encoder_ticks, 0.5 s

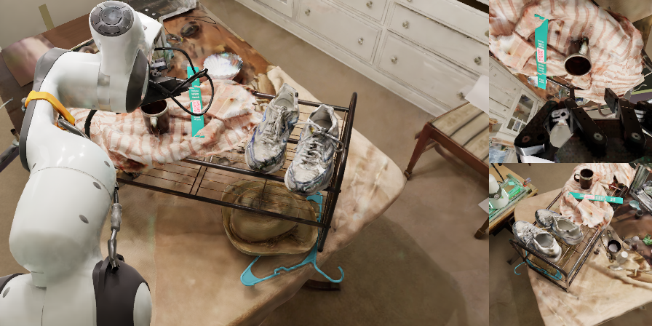R joints 0 -16 25 -112 13 127 -24, 527 298 519, 42 29 -86, -67 73 -9, 52. Camera -111 -265 1245, 57 26 -78, 42 -91 0
2047,1861,2335,778,2194,3490,1780,52

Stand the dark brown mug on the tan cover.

2061,2199,2436,1156,1935,3139,2193,52
